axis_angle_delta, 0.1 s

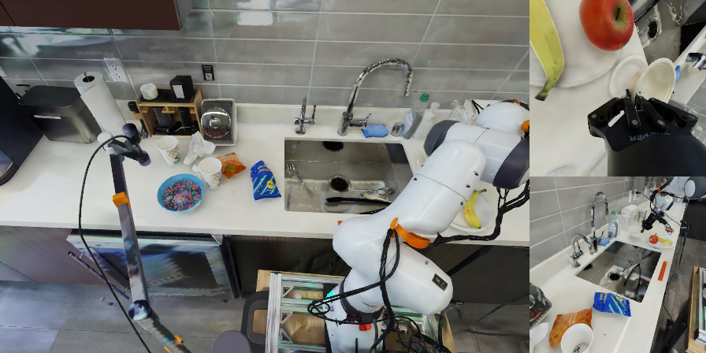R 569 -459 237, 35 39 -85, 50 69 52, 10. Camera -267 249 1131, 62 5 -78, 8 -100 0

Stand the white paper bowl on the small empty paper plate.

position: -1.2 -0.5 -0.2; rotation: 0.24 0.97 -0.01 3.2; gripper: 1.1
